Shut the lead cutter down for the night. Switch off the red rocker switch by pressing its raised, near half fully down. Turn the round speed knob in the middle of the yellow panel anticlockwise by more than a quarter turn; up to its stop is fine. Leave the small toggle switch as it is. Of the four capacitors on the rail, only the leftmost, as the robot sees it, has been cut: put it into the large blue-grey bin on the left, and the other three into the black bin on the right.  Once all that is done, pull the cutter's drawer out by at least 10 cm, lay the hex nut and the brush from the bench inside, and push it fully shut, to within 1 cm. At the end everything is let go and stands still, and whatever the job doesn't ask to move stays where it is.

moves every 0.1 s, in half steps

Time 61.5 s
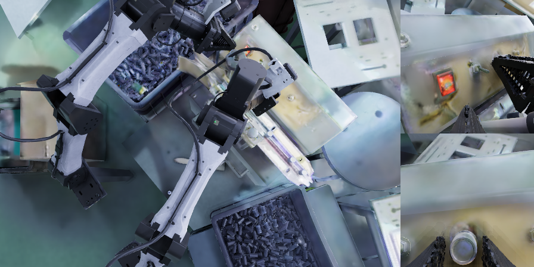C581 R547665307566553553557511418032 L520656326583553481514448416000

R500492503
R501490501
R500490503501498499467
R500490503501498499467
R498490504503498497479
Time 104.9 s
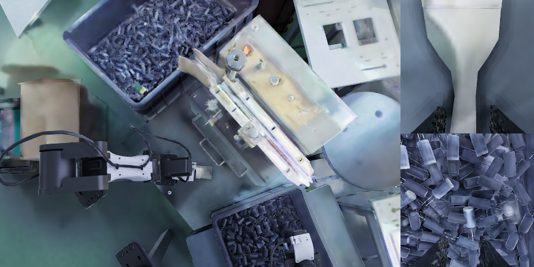C581 R572727189494597522599503515028 L476749254516599499496499400037

L515504505502496493500
L515504505502496493500
L515504505502498493500
R490486518496498496515 L515504505502498493500
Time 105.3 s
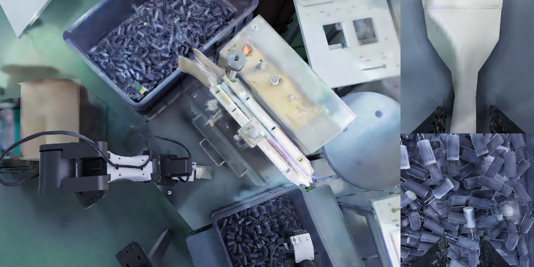C581 R572727189494597522599503515032 L476749254516599499497499400037

R477472536492494489515 L515504505502498493500
R458444560486490477508 L515504505502498493463
R459414581482486464500 L515504505502498493463
R464398593481484452500 L511502503500498494478
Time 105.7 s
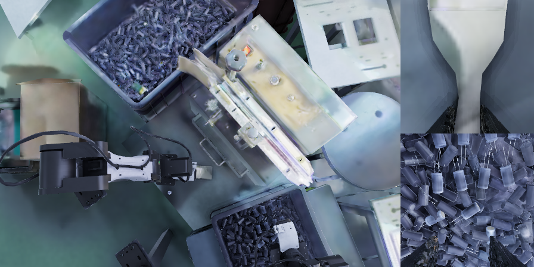C581 R561721199497598517597499523043 L476749254516599500497501400023

R470404590483486444500 L510502502500498494478
R467420579488492445500 L510502502500498494478
R470430573493494443500 L510502502
R474436572498496441500 L504478504
